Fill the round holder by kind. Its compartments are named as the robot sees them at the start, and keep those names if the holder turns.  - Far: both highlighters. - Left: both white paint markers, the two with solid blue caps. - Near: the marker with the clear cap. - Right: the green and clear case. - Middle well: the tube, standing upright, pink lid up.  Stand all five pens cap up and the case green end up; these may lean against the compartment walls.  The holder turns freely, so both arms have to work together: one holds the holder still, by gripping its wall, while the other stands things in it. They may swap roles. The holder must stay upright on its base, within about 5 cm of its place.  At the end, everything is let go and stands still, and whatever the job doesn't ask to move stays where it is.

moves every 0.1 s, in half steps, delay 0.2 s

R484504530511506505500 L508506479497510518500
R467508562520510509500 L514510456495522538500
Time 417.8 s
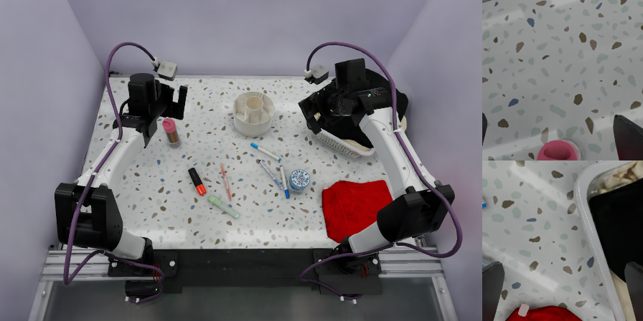C562 R563678386475578558581483557087 L449682404514545588597513478087

R444512602535518520500 L523530428489540565500
R421508635549522527500 L531538410486556583500
R406506652561526538487 L534544399486572597500
R401496663568530545487 L532556395484580603500
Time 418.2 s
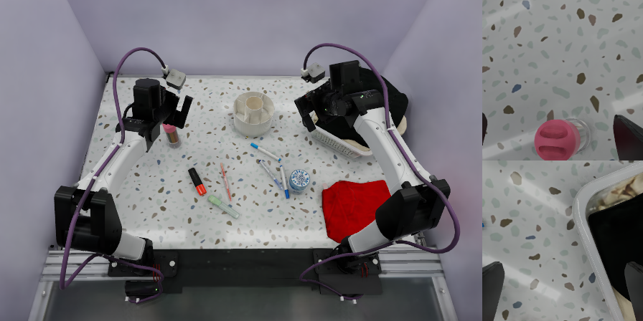C562 R561681390476575561583483553087 L450686400514550585593523471087

R402490661571532552461 L532562395482588602493
R405482658573530556470 L533562396482592599493
R412482641568528557460 L534560399485596595484
R419480627566524556476 L533558401486598590489
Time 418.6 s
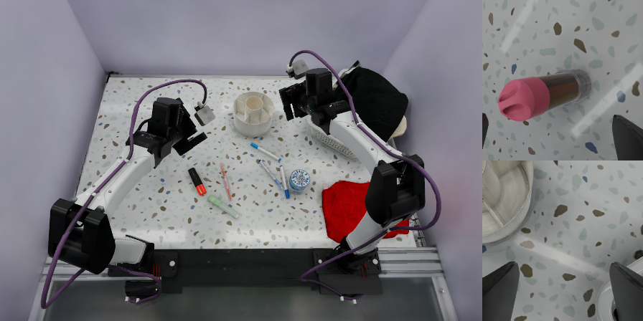C562 R546692410474555579591487539056 L458696383519566572551556435083

R434486598553518547482 L531558402487602586482
R450494572541514536500 L529554406486604583489
R471500541522508520500 L529564406483608581482
R485504521511504508500 L527574405480610578489
